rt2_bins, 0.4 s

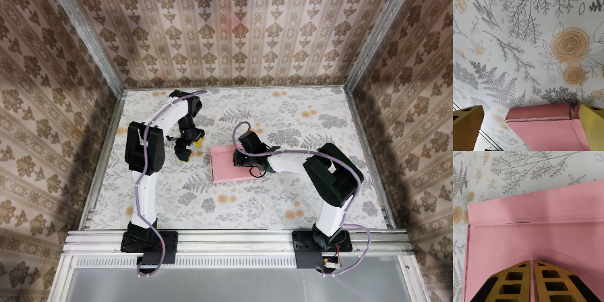R 322 -14 43, 43 45 -78, 13 -89 -43, 0. L 333 165 76, -32 -6 -95, 90 -35 -28, 86. Camera -169 0 946, 50 3 -86, 0 -100 -3

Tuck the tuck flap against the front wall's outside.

0 125 98 128 113 173 145 255 130 106 128 121 127 135 18
